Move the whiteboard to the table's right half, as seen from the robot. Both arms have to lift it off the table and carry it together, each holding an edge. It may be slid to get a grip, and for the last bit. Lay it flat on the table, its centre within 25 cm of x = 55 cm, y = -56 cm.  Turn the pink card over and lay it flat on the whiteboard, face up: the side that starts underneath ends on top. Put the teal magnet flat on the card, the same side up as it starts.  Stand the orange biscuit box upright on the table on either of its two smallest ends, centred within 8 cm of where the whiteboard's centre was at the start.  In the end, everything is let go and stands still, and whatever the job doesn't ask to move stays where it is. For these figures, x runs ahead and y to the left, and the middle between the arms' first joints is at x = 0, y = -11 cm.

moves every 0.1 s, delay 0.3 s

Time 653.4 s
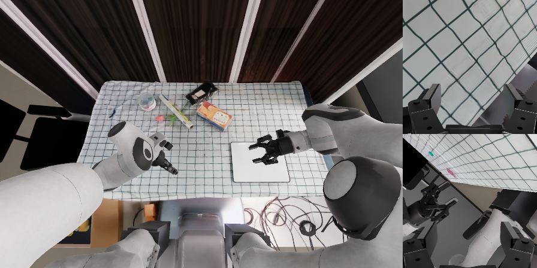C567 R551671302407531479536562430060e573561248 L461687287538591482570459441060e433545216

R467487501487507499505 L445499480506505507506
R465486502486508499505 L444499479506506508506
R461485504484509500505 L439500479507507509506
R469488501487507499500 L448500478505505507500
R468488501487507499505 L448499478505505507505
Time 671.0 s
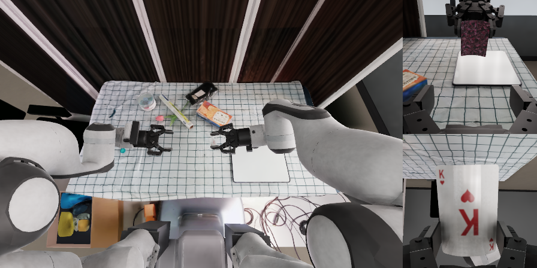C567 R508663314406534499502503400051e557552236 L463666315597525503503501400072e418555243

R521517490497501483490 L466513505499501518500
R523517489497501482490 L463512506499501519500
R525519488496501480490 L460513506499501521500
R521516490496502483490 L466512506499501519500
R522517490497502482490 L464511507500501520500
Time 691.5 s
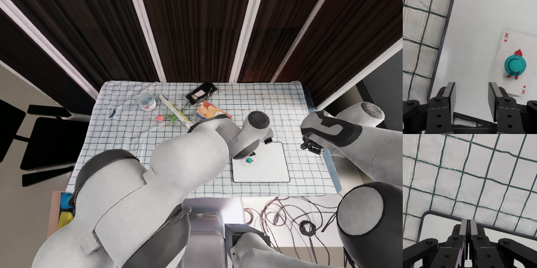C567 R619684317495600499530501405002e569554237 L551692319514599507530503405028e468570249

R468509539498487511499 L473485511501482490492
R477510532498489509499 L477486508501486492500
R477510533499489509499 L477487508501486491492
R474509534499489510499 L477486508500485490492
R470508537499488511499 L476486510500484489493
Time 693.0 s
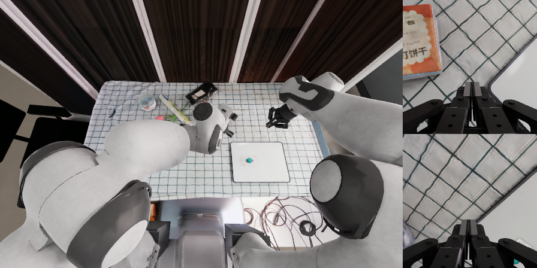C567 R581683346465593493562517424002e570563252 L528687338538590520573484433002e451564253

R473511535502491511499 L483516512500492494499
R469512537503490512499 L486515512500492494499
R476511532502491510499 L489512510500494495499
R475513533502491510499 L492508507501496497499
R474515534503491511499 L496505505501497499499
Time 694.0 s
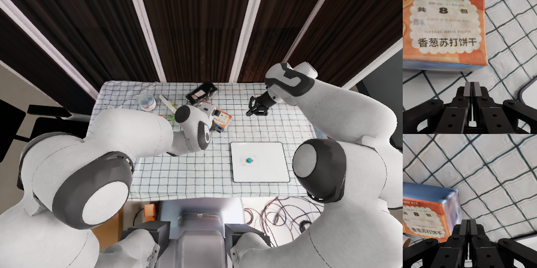C567 R557686364448585488572536440002e571577266 L517694345545586524580473446002e441569262

R478517529502494508499 L500501502
R481516526502495507499 L498502502
R485514522502496506499 L498502502
R489512519502496505499 L498501502
R492510516501497505499
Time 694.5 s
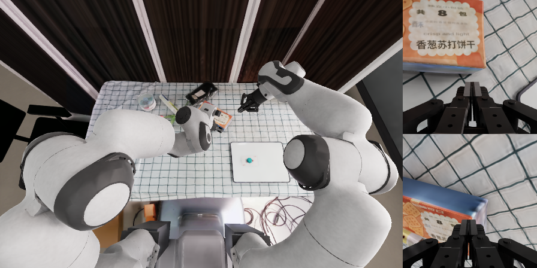C567 R547690372442580487572543446002e572587272 L518694345545585526580474446002e442569262

R493509514501497504499
R493508513501497504499
R493509513501497504499
R493509512501497504499
R495509511501498504499
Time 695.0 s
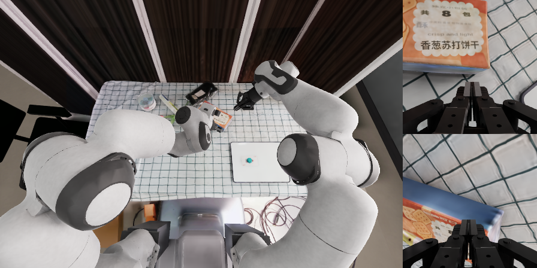C567 R543693376440579486572547449002e571593276 L517694345545585526581474446002e442569262

R497508509500498503499
R499507507500499503499
R500506506
R500506506
R500506506
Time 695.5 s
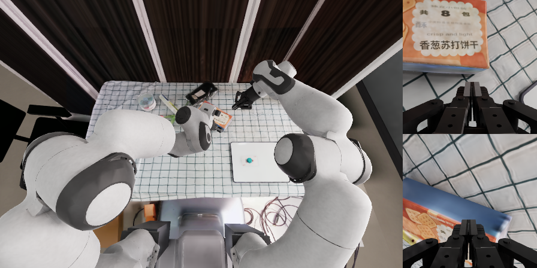C567 R541694378439578486572548450002e571596277 L517694345545585526580474446002e442569262

R500506506
R501504506
R501501505
R501498503
R500497501
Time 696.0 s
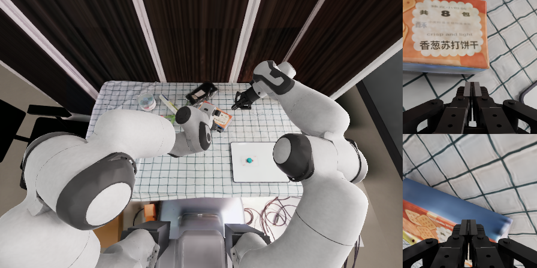C567 R541695378437576485572549451002e571598278 L517694345545585526580474446002e442569262

R500497499
R500498498
R500499497
R501499497
R501499497
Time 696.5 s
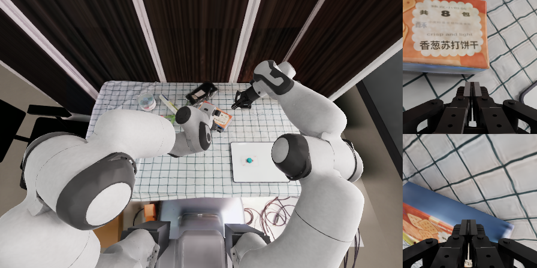C567 R541695380437576486571550451002e571600279 L517694345545585526580474446002e442570262

R501499497
R501499497
R501499497
R501505497 L500506500
R500511496 L501512500
R500523495 L501524502
R499533496 L502533504
R497535495 L505533509
R494534494 L508530514
R491525492 L511519517
R489516491 L512510519
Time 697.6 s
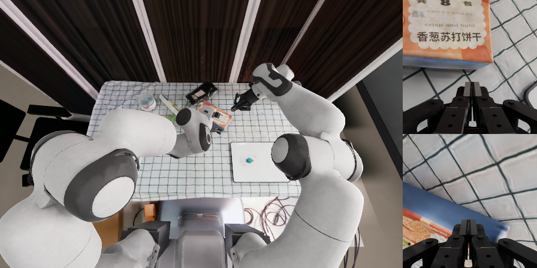C567 R540700378437576485572549451002e571601279 L517699345545586525580474446002e442572265

R489508492 L512503519503500500499
R490503491 L511499517
R492497493 L507496513
R493493495 L504495509
R492483496 L502485508
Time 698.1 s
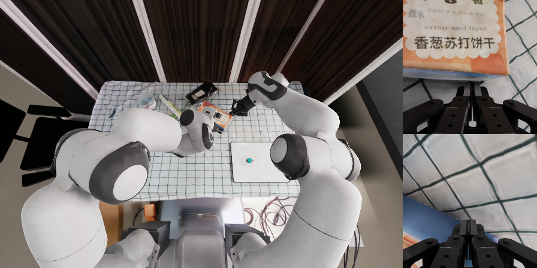C567 R538708374437576484571549450002e571601279 L520706349545585525580473447002e445579270

R491474497 L500475508
R490463499 L498461509
R488455498 L496449509
R486447497 L493438508
R484442496 L491430507
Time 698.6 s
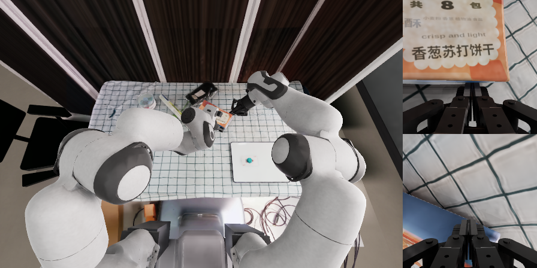C567 R538704374438577486572550451002e570597278 L521705351546585525580473446002e446579269

R483440495497500501499 L489427505
R481440494496500501499 L488427503
R479442492496500502499 L487429500
R478445491495500502499 L487431499502499502499
R475452484495501502499 L483438493502501503499
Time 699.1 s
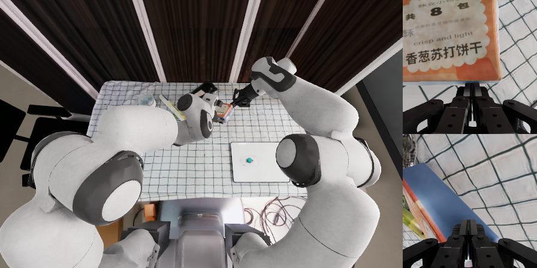C567 R537685378438578489572551453002e569589274 L520687355547585524579472446002e445570262

R473458478495503501499 L479444488502502503499
R468468467495505501499 L472455479502504503499
R465476456495507501499 L466464472502506503499
R469486459496507500499 L470475475502505502499
R469493453496508500499 L469482470502506502499
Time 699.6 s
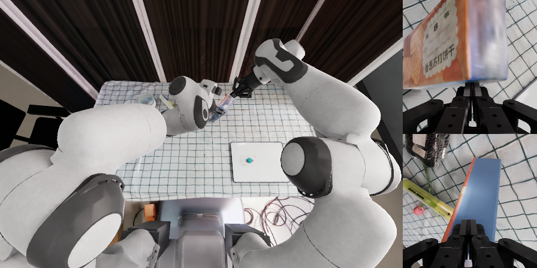C567 R532666377438577490571551451002e567580269 L516667354548585523578471444002e442560250

R469497449497509500499 L470487466502507501499
R469499447497509500499 L470489464503508501499
R467499444497510500499 L467489461503508501499
R465498442497510499499 L466488460503509501499
R465498442497510499499 L466487459502509501499
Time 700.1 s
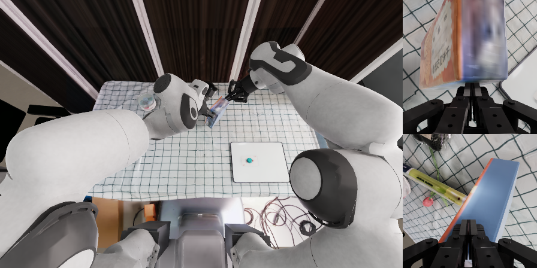C567 R525661367436577495566551445002e563567258 L507662345548586518572472437002e438553240

R463498442497510499499 L465487460502509501499
R462498443497511499499 L464488461502509501499
R461499446497510499499 L464488463503508500499
R459499447497510499499 L462489464503508500499
R456500449497510499499 L460490465503508500499
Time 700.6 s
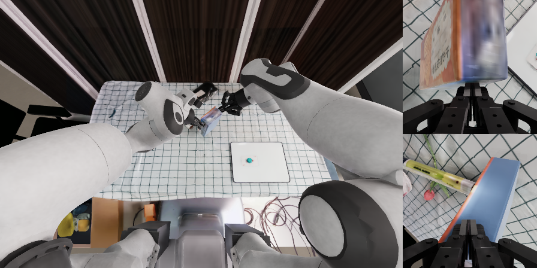C567 R516661351435576503558552436002e558556244 L495662332550586511563472427002e436549230

R456500451498510499499 L461490467502508501499
R454500453498510499499 L460491469502508500499
R453500454498510498499 L459491470502509500499
R453500456497510498499 L460492471502509501499
R450500458497510499499 L458493472502509501499
